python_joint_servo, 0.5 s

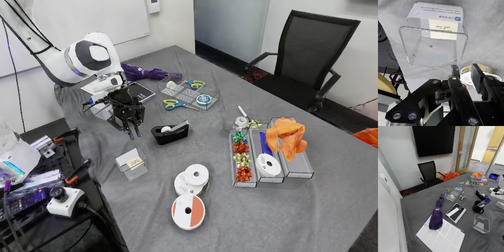R joints 44 12 -56 -151 -56 149 123, 379 -183 132, -7 -58 -81, 99 5 -12, 23. Camera 268 -724 632, 39 62 -68, 82 -57 -6
arm.servo_j([0.766, 0.212, -0.983, -2.640, -0.979, 2.603, 2.144])
arm.gripper.move(0.023)

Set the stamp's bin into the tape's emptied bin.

arm.servo_j([0.669, 0.395, -0.913, -2.599, -0.888, 2.736, 2.134])
arm.gripper.move(0.024)
